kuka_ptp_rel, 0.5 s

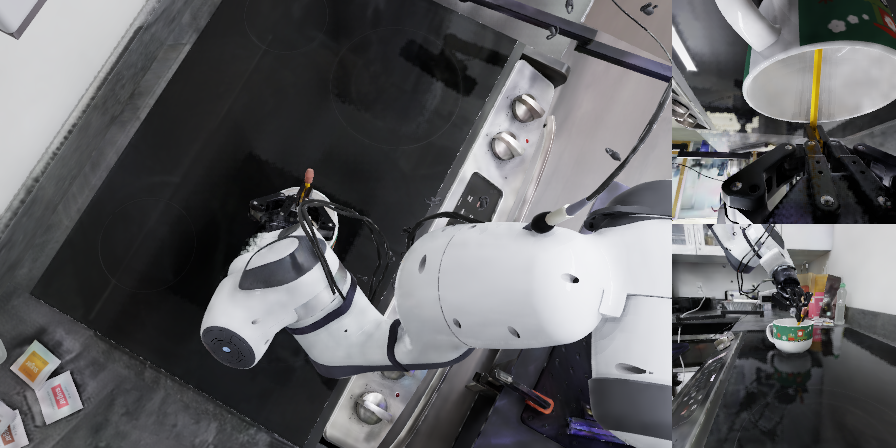R joints 19 29 -2 -111 -58 117 133, 609 10 113, 16 -75 -64, 98 21 0, 6. Camera 411 268 1152, 12 -22 -97, -88 -48 0

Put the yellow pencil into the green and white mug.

PTP_REL {A1 1.81, A2 -3.14, A3 0.88, A4 -0.07, A5 2.28, A6 -3.37, A7 -1.71}
GRIP(66.9)
